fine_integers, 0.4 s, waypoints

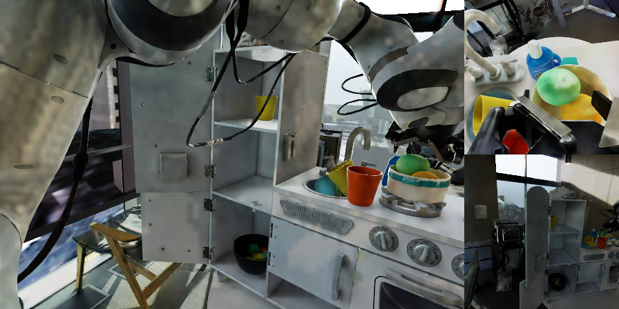R 684 -437 570, 69 6 -72, -18 -95 -24, 88. Camera -79 -350 712, 86 46 -23, 48 -88 4
68441,-43685,57048,-27421,3840,-10941,8760

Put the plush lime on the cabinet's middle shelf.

71292,-43667,54033,-27560,3458,-11266,8760
